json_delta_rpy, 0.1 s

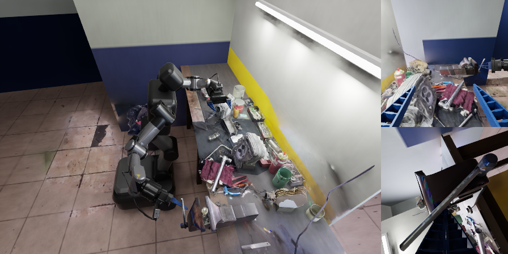R 67 -769 117, 83 -51 -22, -3 36 -93, 0. L 369 -260 312, 3 -100 0, -100 -3 -1, 100. Camera 36 -1163 1060, 10 71 -70, 99 -14 0

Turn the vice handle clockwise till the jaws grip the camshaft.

{"right": {"position": {"x": 0.1, "y": -5.9, "z": 3.0}}, "left": {"grip": 1.00}}
